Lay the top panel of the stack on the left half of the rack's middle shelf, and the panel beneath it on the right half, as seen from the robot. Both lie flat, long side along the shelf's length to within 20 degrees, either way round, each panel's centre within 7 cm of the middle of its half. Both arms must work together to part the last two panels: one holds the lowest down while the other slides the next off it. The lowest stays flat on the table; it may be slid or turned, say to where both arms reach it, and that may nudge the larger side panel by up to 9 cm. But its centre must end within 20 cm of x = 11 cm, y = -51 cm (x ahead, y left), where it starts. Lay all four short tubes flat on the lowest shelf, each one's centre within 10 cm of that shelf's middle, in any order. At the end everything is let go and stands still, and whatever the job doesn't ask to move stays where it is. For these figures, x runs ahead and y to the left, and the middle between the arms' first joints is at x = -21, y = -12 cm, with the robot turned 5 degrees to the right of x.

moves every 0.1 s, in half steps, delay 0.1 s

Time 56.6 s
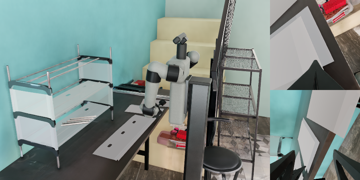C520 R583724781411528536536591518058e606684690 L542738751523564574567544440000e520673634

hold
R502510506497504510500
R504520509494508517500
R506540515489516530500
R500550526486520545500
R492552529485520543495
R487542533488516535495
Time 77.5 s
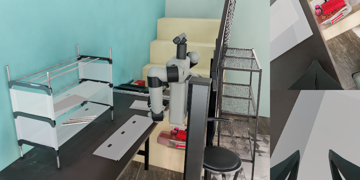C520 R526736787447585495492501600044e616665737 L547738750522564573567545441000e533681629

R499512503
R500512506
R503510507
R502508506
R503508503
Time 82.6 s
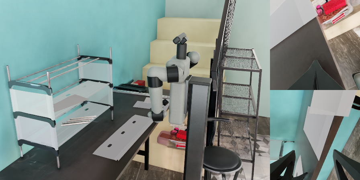C520 R584726782413524543533593515057e600685691 L547737751522564574567545441000e533680631

R501536534495546530500 L496470581497514514500
R497536536496546532500 L495488590497518519500
R498534538497546531500 L497494594497520520500
R498534538496544532500 L496486597497520520500
R490526539496532523493 L494486587498516516500
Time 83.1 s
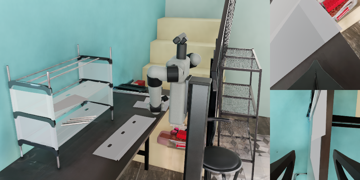C520 R586735792436503576507600501057e582686697 L545735772520570568550553431000e531673652

R482520542497522514493 L497488572498514512500
R479510543500512506487 L500500543500508506500
R477510539501506502492 L503508523e512480534
R484500541501500497490 L504506509e513502510
R483500537501498497495 L507502501
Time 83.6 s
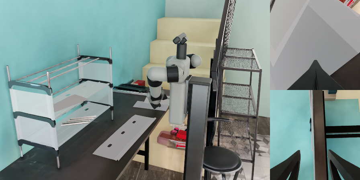C520 R581739798444500583499600499040e575684703 L543736782520572567542555428000e532663668

R490500523502500499461 L506498500
R496502510502500499464
R501502504499500498480
hold
hold
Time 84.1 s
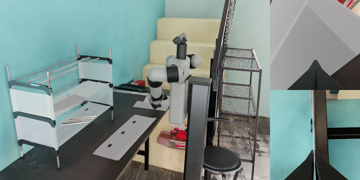C520 R579739802444499583498600500001e575684706 L544737782520572567542555428000e533664668

hold
hold
hold
hold
hold
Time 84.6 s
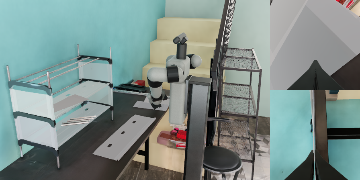C520 R579739802444500583499600500001e575684706 L544737782520572567542555428000e533664668

hold
L500502500
L500504500
L499504503
L499506503
L500500506e510504503
L500504506e513508501
L503506503
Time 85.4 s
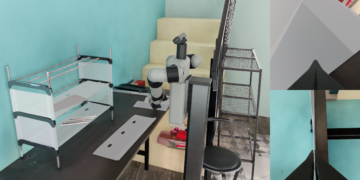C520 R579739803444500583499600500001e575684707 L543738781520572566542555428000e533664669

L504508500
R496498491 L504508500
R493496483500498500500 L504508499e512510497
R489496472500490500500 L505508496e516516491
R484498461501482502500 L508512493
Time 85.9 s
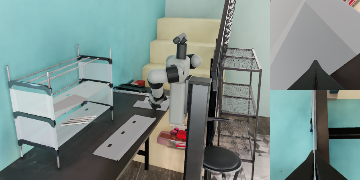C520 R578738802443500582500600500001e575684705 L543738783520571567542556429000e535665669

R487498458501478502500 L501512487
R489498457501480502500 L498512479
R489498457501480502500 L494518464e512540454
R487498456501478502500 L488518460e511542448
R489498461501482502500 L487516458
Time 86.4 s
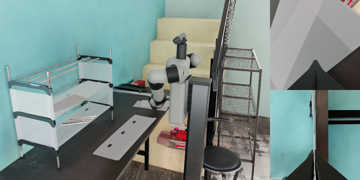C520 R575738792429500571500600500001e580686700 L542738779520571568541557429000e537670664

R493496466500484500500 L493514460
R496496480498490501500 L489516457
R499498492 L485516458
R499498496 L486518460
R499496496 L487514467
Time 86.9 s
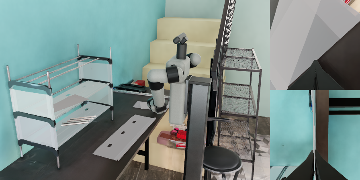C520 R573738787423501564501600499001e584686697 L540739771521570568542556429000e538677653

R497496499 L493514477
R499498498 L497514486
R499498498 L498510494
L498510494
L497510493
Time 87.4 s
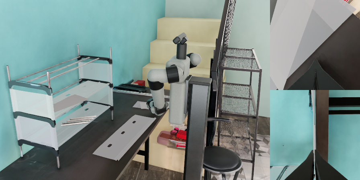C520 R573738787423501564500600499001e584686697 L539739769521570568542556429000e537678650

L498510494
L498510494
L500508494
L500508496
L500508496
L500508496
L500508496
L500508496
L500508496
L500506496
L500506496
L500508496
L500506496
L503492497
L506476500
Re500500500 L504478500e497502493
L526476522
Re500500500 L520476524e499492513
L536470535506500500500
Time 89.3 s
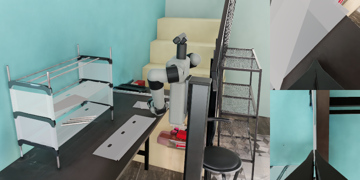C520 R573738787423500564500600499001e584686697 L541739768521573565542553426000e537678649

Re500500500 L523472530506500500500e500490517
L531472539509500501500
L500500500500500500500
L500500500500500500500
L481508484
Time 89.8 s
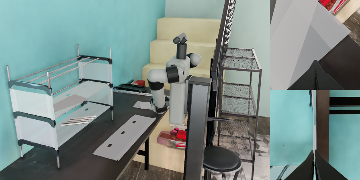C520 R573738787423500564500600499001e584686697 L545738770520574564541553426000e539677652

L487496494
L492494501
L495494504
L495494504
L495494504
L495494504
L497494503
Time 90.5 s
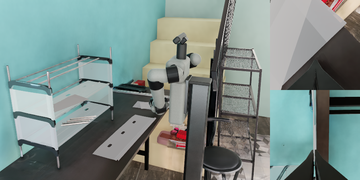C520 R573738787423500564500600499001e584686697 L543739768520574564541552426000e538678650

L497494503
L497494503
L497482503
L497468503
L513468521504512500500
L533472539508526499500
L539484545509530496500
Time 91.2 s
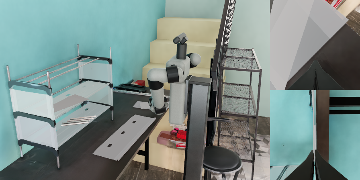C520 R573738787423500564500600499001e584686697 L543737769523575562537552423000e537677651

L529482551512528497500
L516486541513516499500
L506492526509504501500
L504500516
L506502510
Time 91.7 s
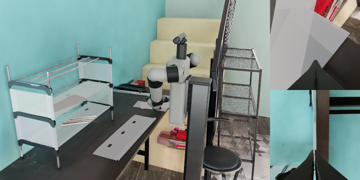C520 R573738787423500564500600499001e584686697 L548738775533572561527555421000e533670662

L507502506
L506504504
L505502502
L504502500
L506502500
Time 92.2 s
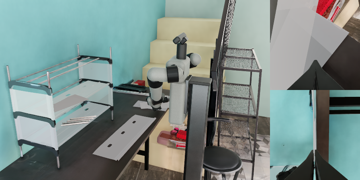C520 R573738787423500564500600499001e584686697 L548738776534571562527556421000e533668664

L506502500
L506502500
L506502500
L506502500
L504502500
L504502500
L504502499
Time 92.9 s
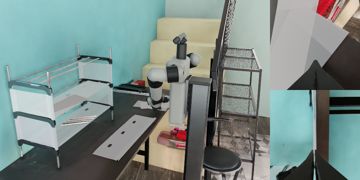C520 R573738787423500564500600499001e584686697 L548738776533571562526556422000e533668664

L504502499
L504502499
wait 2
R504500511500506500499
R509502522500512500499
R517504532502518499499
R518504538503520501500
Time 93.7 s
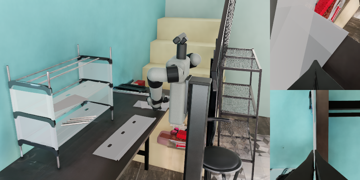C520 R575738789426501567500600499001e582686698 L548738776533571562526557422000e533668664

R523502540502520499500
R524502538502520499500
R528500536507520497500
R528502532511518496500
R529502529514518497500
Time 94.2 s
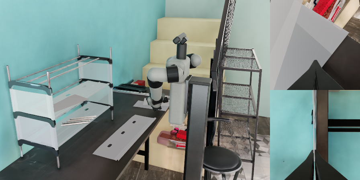C520 R579739797438497578499600504001e578685702 L548738776533571562526557422000e533668664

R531498529514518497500
R533498528513518495499
R535498529514518497499
R534500525509516496499
R531500524503514497499
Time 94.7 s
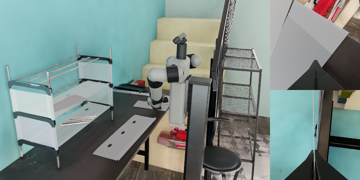C520 R585738803450488586503599515001e578684706 L548738776533571562526557422000e533668664

R521498515502508499500
R510498509
R505498507
R506500504
R504500505
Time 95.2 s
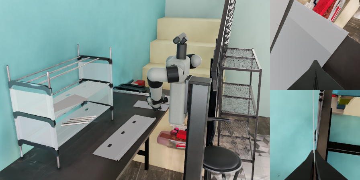C520 R588739805453488588504599515001e579684708 L548738776533571562526557422000e533668664

R504500505
R503500503
hold
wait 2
R500490500490498502499 L499484496
R500478500483498505499 L496466495
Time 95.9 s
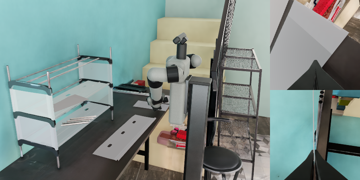C520 R589739805453489588504599514001e578684708 L548738776534571562526557422000e533669662

R487460494481488506499 L480452478500494496514
R465456482478480509499 L465434471503488492506
R444454469484470504499 L448442435505480485506
R432454458496460500499 L440456405503472480500
R425458453497456499499 L444472387502468478507
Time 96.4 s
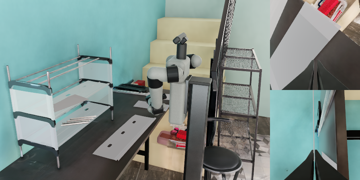C520 R581727803439498579499600501001e576684705 L542727765533567567539555426005e534678643

R432460448497458497499 L448474387504468479506e537530371
R436460448497458497499 L460474391505468481509e548520377
R432460448497458499499 L468476392506468478507
R435460446499458496499 L473476390509468479512
R439458445499458496499e543506485 L463480386509464484509
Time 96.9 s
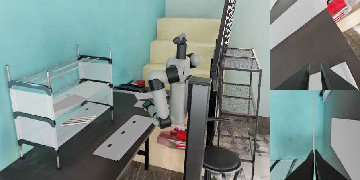C520 R562716791414500551500600499001e581686700 L531724735524560576567547442019e542683610

R438460443499456498499e566504487 L462482379509468486517
R442462441500456496499 L465484376510472487514
R447464437500456496499 L462486373509474490522e531448390
R446462435500456496499 L467484375510478492516e521438397
R443464432501456497499 L471484385510480492521
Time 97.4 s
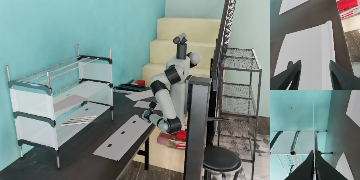C520 R546705777401500515500600500001e595686699 L520723701509554584585540465048e549674581

R442462431503456497499 L473486390508482493515
R442462426503454497499 L481484426507488495512
R443458424502454499499e542486535 L492484458507494497506
R443458417502454499499 L497478493508496499500e467472487
R443460417504456500499 L493482505505498502500e466482496
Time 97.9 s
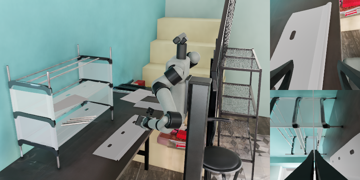C520 R530694759403500476500600501001e606683706 L516723679502551586590536476069e546659565

R440456414505458502499 L489482511
R438452411503458503499e547462569 L482482509505498502500
R440450405503458503499e545456579 L489484511504498500500
R445454401504460500499 L491486510
R442450403503466503499 L494486511e479492502
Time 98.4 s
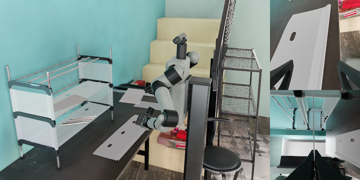C520 R514683737418499443497600502001e613677721 L516722679503551586590536476070e542656564

R440446404502468506499e487462576 L494490507e475490502
R439442408503474507499e481458581 L492496501
R441444407504478505499 L497502497
R436442409501486504499 L504502500
R431440414502494506499 Le477488501
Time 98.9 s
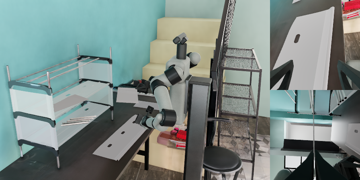C520 R497671713432496427493600501001e608670736 L514720681502549587590538477070e539656565

R424438423502506506499e454484536 Le473486502
R418438430503518503499e451488528 L493498499
R425454446504528499499 L496498500
R427458463500536500499
R434464481497540499499e465520482 L504500500
